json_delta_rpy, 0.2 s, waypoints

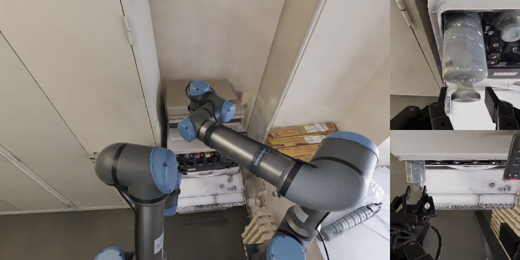R 490 -31 290, 0 0 -100, 5 -100 0, 80. L 481 106 21, 64 3 -77, 4 -100 0, 47. Camera -106 16 983, 69 -3 -72, -5 -100 0

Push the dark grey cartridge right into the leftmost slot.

{"right": {"position": {"x": -0.4, "y": -0.4, "z": 1.1}, "rotation": {"roll": -0.3, "pitch": 0.1, "yaw": 0.0}}, "left": {"position": {"x": -11.4, "y": -0.6, "z": -1.1}, "rotation": {"roll": -0.3, "pitch": 0.2, "yaw": -0.1}}}
